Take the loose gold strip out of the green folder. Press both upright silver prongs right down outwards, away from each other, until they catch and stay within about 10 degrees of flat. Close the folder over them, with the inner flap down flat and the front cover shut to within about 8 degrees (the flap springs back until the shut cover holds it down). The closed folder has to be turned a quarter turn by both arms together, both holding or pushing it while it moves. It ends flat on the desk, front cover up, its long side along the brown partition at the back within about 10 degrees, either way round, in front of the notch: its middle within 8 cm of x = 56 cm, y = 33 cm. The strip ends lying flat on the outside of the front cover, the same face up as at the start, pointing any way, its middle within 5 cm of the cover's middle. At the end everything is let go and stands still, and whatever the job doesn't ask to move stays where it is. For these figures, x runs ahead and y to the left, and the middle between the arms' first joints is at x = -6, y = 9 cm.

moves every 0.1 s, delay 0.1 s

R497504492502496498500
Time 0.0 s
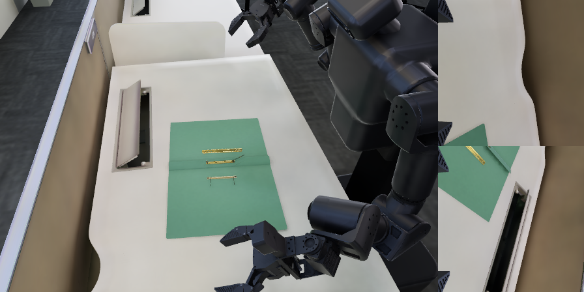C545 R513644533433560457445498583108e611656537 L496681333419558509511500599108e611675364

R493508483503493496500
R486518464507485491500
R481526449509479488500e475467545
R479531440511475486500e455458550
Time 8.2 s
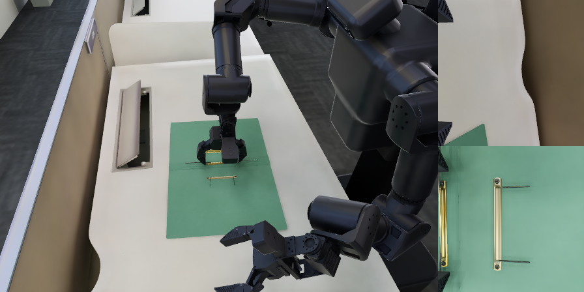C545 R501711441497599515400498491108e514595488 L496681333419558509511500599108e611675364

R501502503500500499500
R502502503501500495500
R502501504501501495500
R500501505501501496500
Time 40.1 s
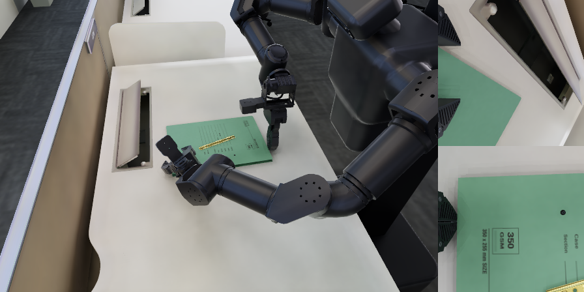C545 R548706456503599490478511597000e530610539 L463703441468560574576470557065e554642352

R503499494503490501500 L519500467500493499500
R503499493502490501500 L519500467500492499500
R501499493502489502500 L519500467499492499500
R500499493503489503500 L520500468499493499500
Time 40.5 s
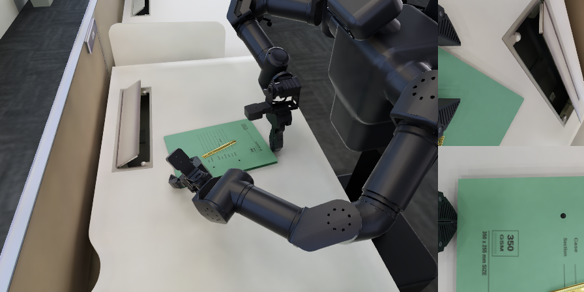C545 R550706454504600494464507593000e525610532 L469703426459561568569471567065e564643337

R499499493503490503500 L519501468500492499500
R498499492502490502500 L519501468500492499500
R497499493502489502500 L519501468500492499500
R495498492502490503500 L519501469500492499500
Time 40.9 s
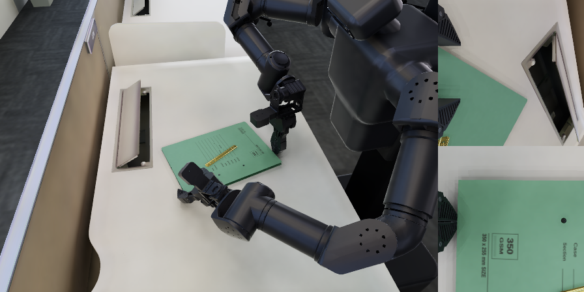C545 R552706452502600498450502587000e521609525 L475703412452562562559471575065e576642327

R494498492502490503500 L519501470500492499500
R492499491502490503500 L518501470500492499500
R490499490502490503500 L518502470499492498500
R489498490502489503500 L517502471499493498500
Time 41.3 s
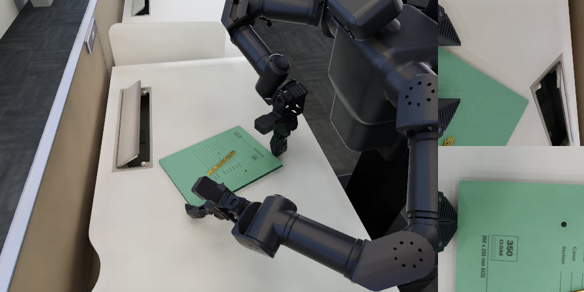C545 R551706449500600501439499579000e519608519 L481702400445562556551471581065e586639319

R487498489502489503500e493486479 L516502471500493499500
R485498488501490503500e493485479 L515502471500492499500
R483498489501490503500 L515502472500492498500
R481498489501490503500 L514502473500492498500
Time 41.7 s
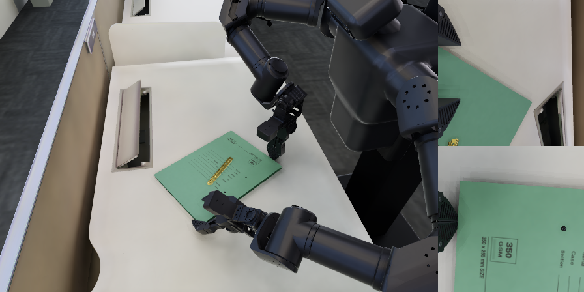C545 R547706445497600505426495567000e516603509 L486702385439563547539472588065e596634313

R479498487501490504500 L513502473500492498500
R477498486501490504500 L512502473500492498500
R475498485501490504500 L511502474500492498500
R472497484501490504500 L508502474500492499500
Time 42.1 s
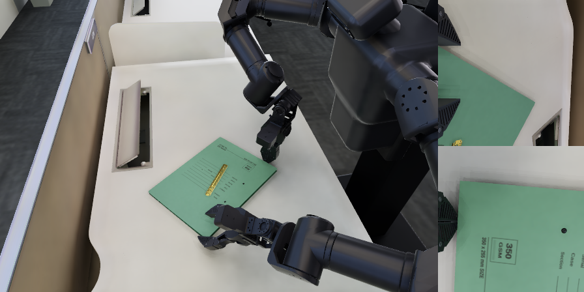C545 R541706442493600506417491555000e514599502 L490703372434565539527472592065e603628309

R472497483501490504500 L507501475500492499500
R470497482500490504500 L506501475500492499500
R469498482500490504500 L504500476500492499500
R466497482500490505500 L502500476500492499500
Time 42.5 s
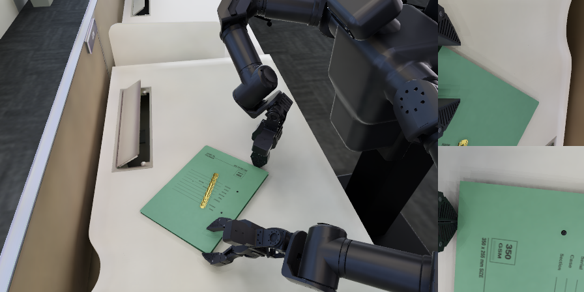C545 R531706436489599507410487542000e514596495 L492703360431566529514473595065e608624307

R466497481500490505500 L502500477500492499500
R464497480500490504500e501501485 L501500477501492499500
R463496479500490504500e501504486 L499500477501492498500
R464497476499491504500 L498500478500492498500
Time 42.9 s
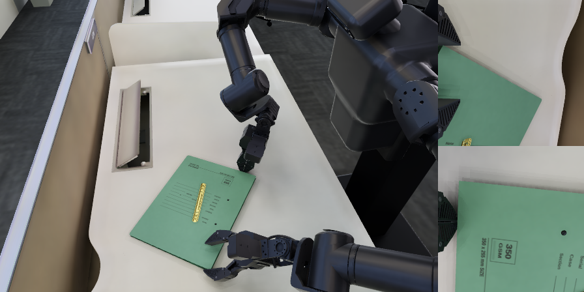C545 R518706430483598506405482527000e514594488 L492703349429567520502473596066e610621306

R465497476499490503500 L497499478500493499500
R463497476500490503500 L496499479501493500500
R461496475500491504500 L495500479501492500500
R460496474499490504500e502508485 L495500479501492499500
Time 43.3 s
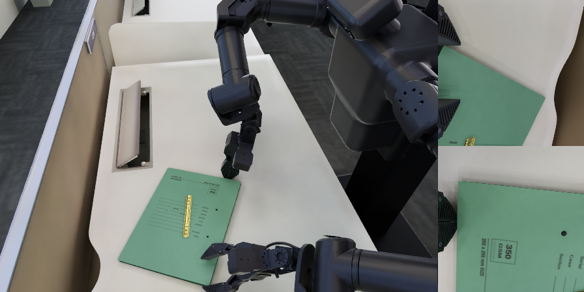C545 R505706423479598504403479513000e515595482 L490703339428568511490473596066e610619306

R460496473498490504500e502510488 L494499480501492499500
R464498472498491503500 L492498481500492499500
R465498472499490503500 L490498481500492500500
R464497474499490503500 L490497484501493500500
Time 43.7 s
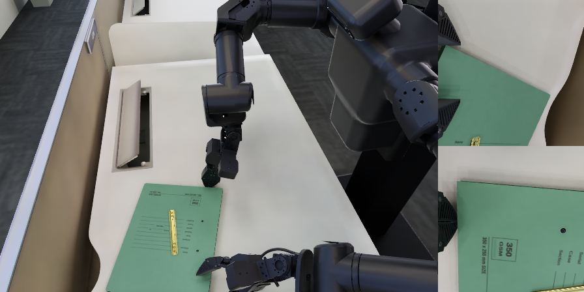C545 R490706415475597501403475500000e516597476 L489704330428570503478474594066e610620306

R463496474499490504500e504504486 L491497485501493500500
R468497477499492503500e503508489 L491497489501494500500
R478501480498494501500 L491497491501495500500
R486501484498495501500 L493497494501497500500
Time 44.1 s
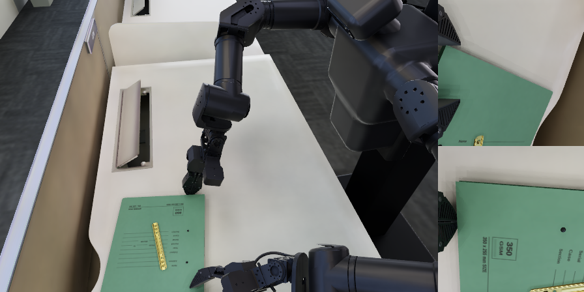C545 R474705406470595497405470487000e518598470 L486704322429571494467474591066e609621307

R491500488499497501500 L494497497501498501500
R496500493 L496497497
R500501498 L498497496
R500499504 L499496493
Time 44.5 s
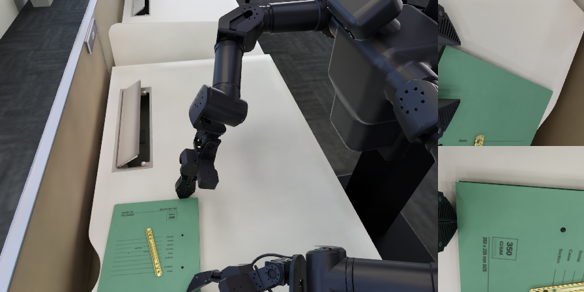C545 R470706403469595495406469483000e518602470 L485704319429571493465474590066e608622307

R498497509e495505515 L500495489
R498489516500499500540e493500523 L506487485500499500540
R504484520499500499540 L511480485500499500540
R506473522499500500540 L517470488499500501534
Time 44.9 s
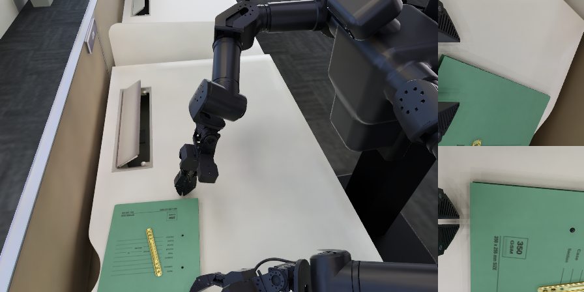C545 R471704407470595495406470482016e516601476 L487702315430571493464473589082e610617306

R506464525500500501540 L523466491499500501517
R507460526500500501540 L526464492500501500506
R507460526499500501540 L527465493
R505463524499500501540 L525467492
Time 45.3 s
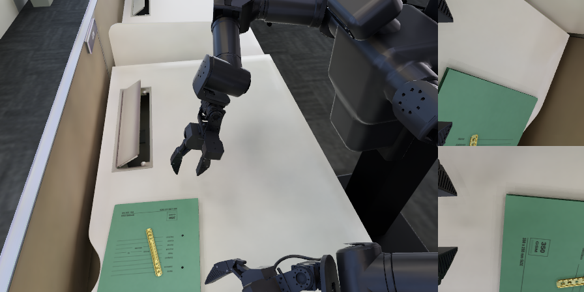C545 R474691418470595495406470482068e514594488 L496688311429571493465473590108e618602304

R505466522499500501533 L522468494
R503477514500500500522 L514478496
R501486508500500501510 L506487498
R500494503 L502495500
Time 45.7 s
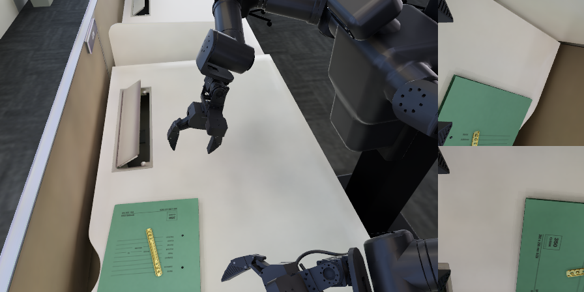C545 R476681425470595495406470483107e515587497 L504679308430571493465473590108e625589306

R500497502e501492501 L500497500
R499498500e501492500
R497497501 L499498500
R498498500 L499498500
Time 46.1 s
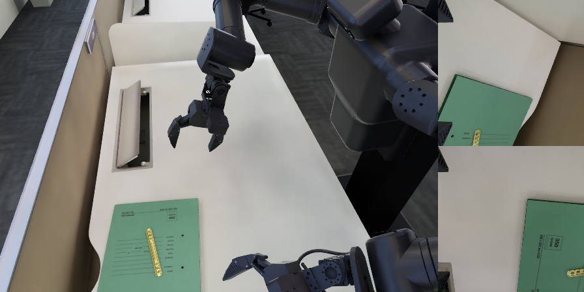C545 R477680426470595495406469483108e515585497 L505678309430571494465473590108e625588306

L499498500
L499498500
hold
hold
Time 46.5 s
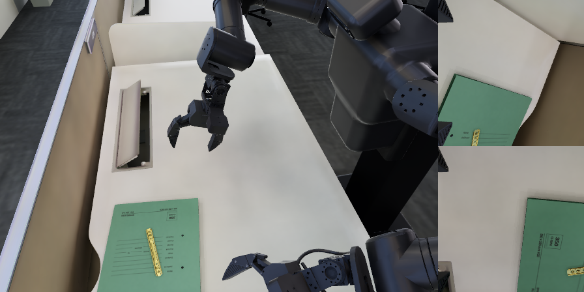C545 R476680425469595495407469483108e515585497 L504678309430571494465473590108e625588306

hold
hold
hold
hold
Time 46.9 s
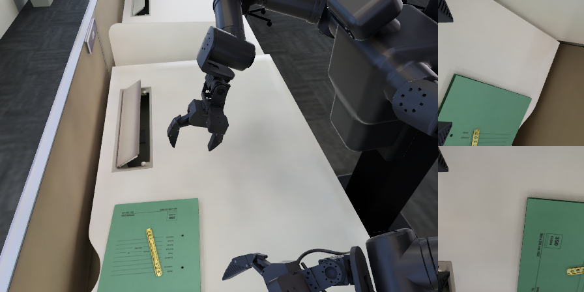C545 R476679425469595494407469483108e515585497 L504678309429571494465473590108e625588306

hold
hold
hold
hold
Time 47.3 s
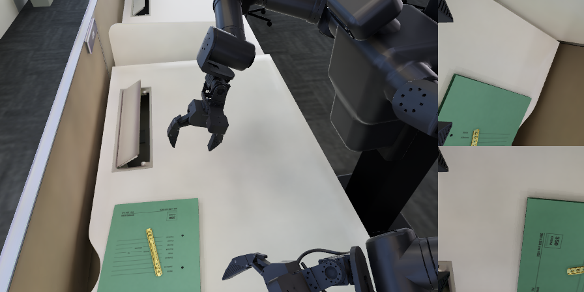C545 R476679425469595495407469483108e515585497 L504678309429571494465473590108e625588306

done
